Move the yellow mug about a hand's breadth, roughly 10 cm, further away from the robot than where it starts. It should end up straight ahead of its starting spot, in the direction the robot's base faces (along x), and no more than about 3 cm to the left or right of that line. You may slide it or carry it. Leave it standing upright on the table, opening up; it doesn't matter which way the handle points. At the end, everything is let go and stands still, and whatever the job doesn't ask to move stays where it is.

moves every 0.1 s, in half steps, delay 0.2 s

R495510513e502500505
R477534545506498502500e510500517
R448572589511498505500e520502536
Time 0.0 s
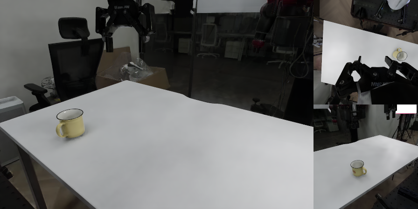C524 R486524368499599486407505536089e405425297

R413614635517498507500e529504560
R378650662518502508500e535508582
R351672665520506510500e537514598
R387628615514506508500e527512574
R381630598514510508500e522516576
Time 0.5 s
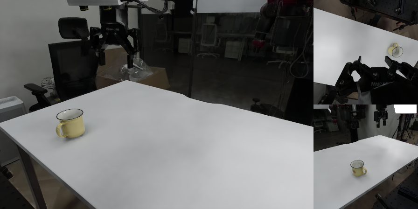C524 R476536384497600492406500534089e407425302

R375628587514514508500e515520578
R357638577516518509500e510524584
R356636559512518507500e504526584
R380616539509518504500e500524574
R422578520506514500500e498518551
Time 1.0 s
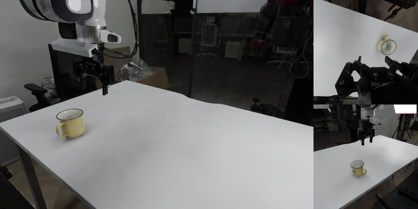C524 R447566406490599502408490538089e412429319

R463540511504510500500e497510527
R489512506504508500500
R500498506504508500500
R500494504504506500500
R500496504
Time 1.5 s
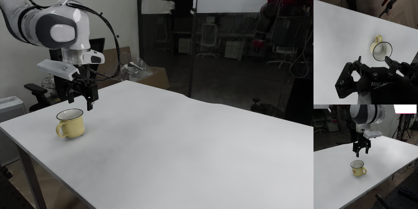C524 R434579409489599504410488542089e412432329

R501496503
R499496502
R498496499
R496496498
R497496497
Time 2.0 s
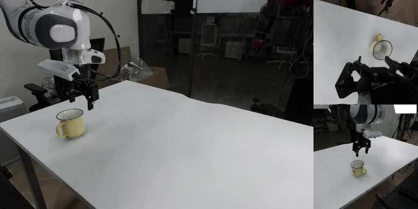C524 R434579410489599506411488544089e412432329

R499496497
R499496497
hold
hold
hold
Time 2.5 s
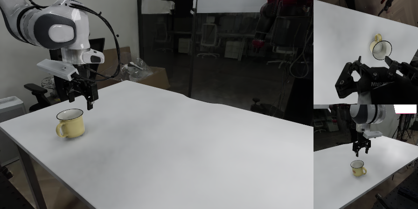C524 R434578409489599506411488544089e412432328

hold
hold
hold
R491518496497500501461
R480536492497500501461
R477562493497500501463
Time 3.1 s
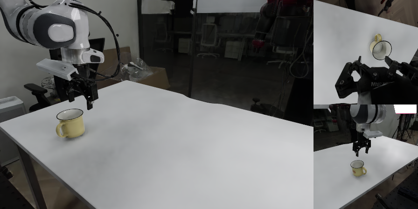C524 R434578409489599506411488544088e412432328

R477584497498500499474
R481594503498500499484
R486594507500498500494
R492572510
R496556514
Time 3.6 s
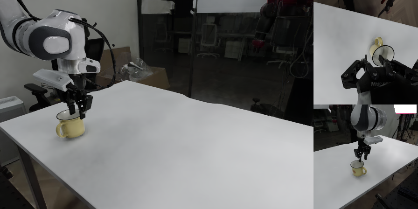C524 R430587407490599506412488545050e412434333

R499546517
R501534518
R503528519
R504522517
R504518517
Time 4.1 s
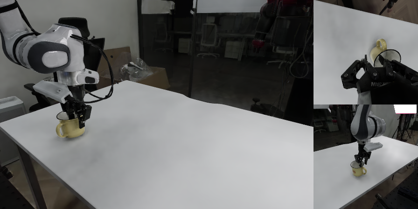C524 R429595406490599505412489546050e414438340

R504516517501496503460
R502514516501496503460
R502514516501494503460
R503514514501494503463
R504512512501496503474
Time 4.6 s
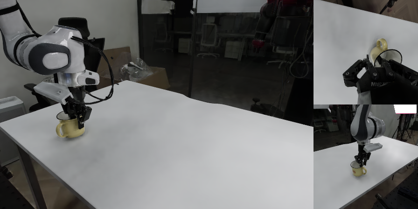C524 R429596407490599505412489546037e414439341

R505510509499498502484
R504510502499498502491
R502510496497500501491
R500510496497500501491
R500510496
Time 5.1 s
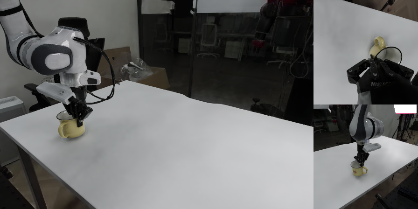C524 R429597409489599506411488544010e415440342

R500510496
R500510496
R500510496
R500498496
R500486496
R500474496
R500460496
R500460496
R500460496
R500462496
R500464496
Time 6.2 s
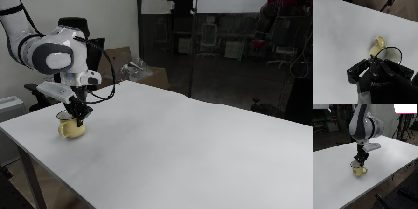C524 R429596409489599506411487544010e415440342

R500468496
R500476496
R496486494
R494496493
R496502494
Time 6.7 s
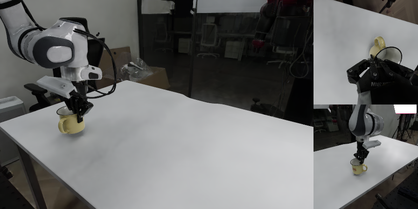C524 R430592409488599505411487544010e414438339

R499504497
R502504501
R503504503
R503504503
R502502505
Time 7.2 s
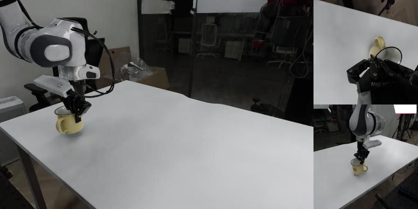C524 R429591408489599505411488544010e413437338

R502502505
R502502505
R502502505
R502502505
R502504505
R501504503
R501504503
R501504503
R499504502
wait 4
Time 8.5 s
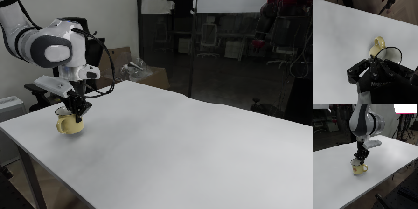C524 R429592408489599505411488544010e413437338

hold
R514498528
R530496552
R542494570502498501491
R550498577
R550504573
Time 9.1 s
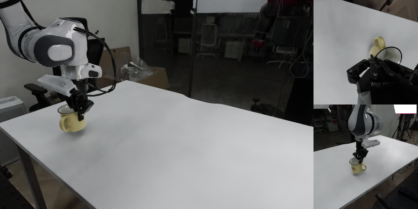C524 R431591413490599507411488544010e414438339

R547508565
R540508554
R527508535
R522510526
R516512520
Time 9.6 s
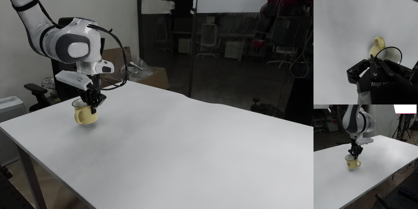C524 R439591426490599508411488543010e417443345

R515514515
R514512512
R512510507
R510510502
R508512497
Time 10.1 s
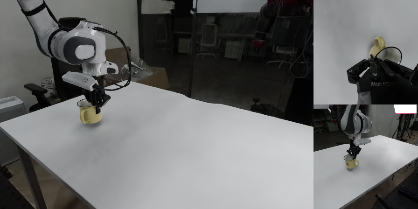C524 R441593430490599508411488543010e419446349

R505510493
R505510493
R504510495
R504506495
R506502496
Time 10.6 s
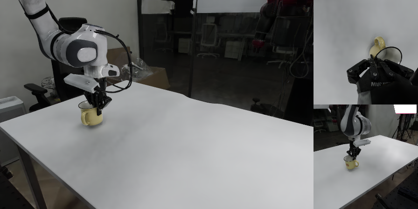C524 R441596431490599507411488544010e419448351

R505500498
R505498498
R504498495
R504498495
R504498495
R502498496
R499498497
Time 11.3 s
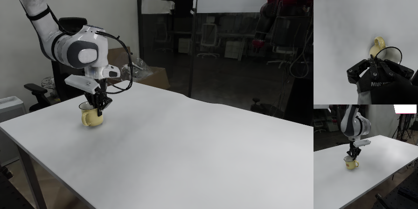C524 R442597431490599507411488544010e420448351

R496498498
R496498498
hold
hold
hold
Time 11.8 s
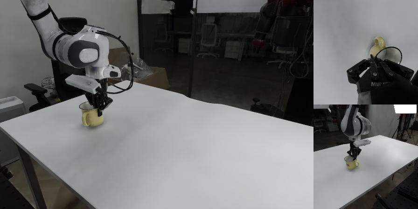C524 R442597430489599506411488544010e420448351

R500496500500502500540
R500494500500502500540
R501484498500502500540
R500478494500502500540
R502452490498502499540
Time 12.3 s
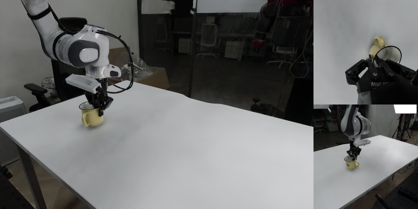C524 R442596431489599506411487543025e420448351

R505430487498502499540
R509402478498502499540
R510384470498502499530
R505388457498504499521
R500400444496504498511
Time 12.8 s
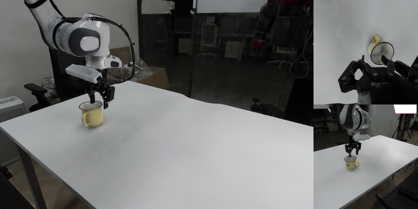C524 R444585432488599507410486542073e419444346

R494438448496504498500
R492472456496506498500
R493498469497506497500
R495510476497506497500
R497514481496506498500
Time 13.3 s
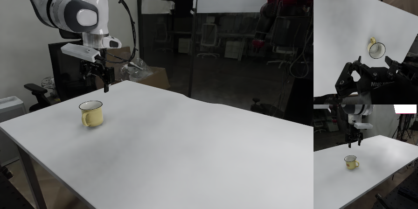C524 R444569428488599507410486541089e415436335

R498512484499506497500
R498508488
R500504496
hold
R499498502
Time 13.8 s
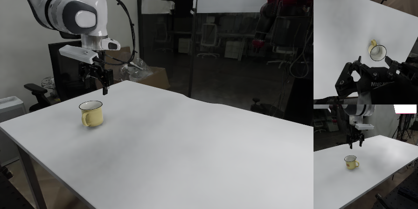C524 R444570425488599505411487543089e415435334

R499498502
R499498502
hold
hold
hold
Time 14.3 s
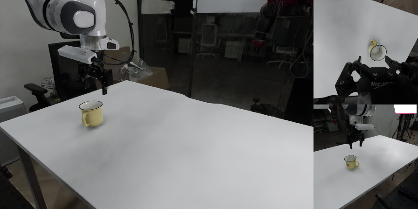C524 R444570425489599506411488544089e415435334

hold
hold
hold
hold
hold
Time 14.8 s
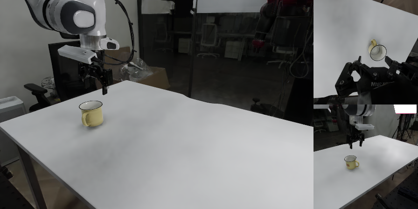C524 R444570425489599506411488544089e415435334

hold
hold
hold
hold
hold
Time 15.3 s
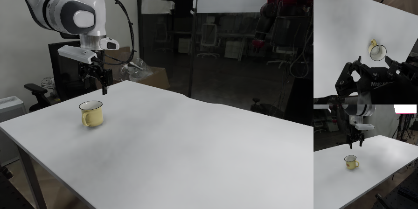C524 R444570425489599506411488544089e415435334

hold
hold
hold
hold
hold
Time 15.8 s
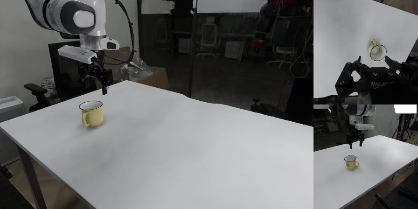C524 R444570425489599506411488544089e415435334

done
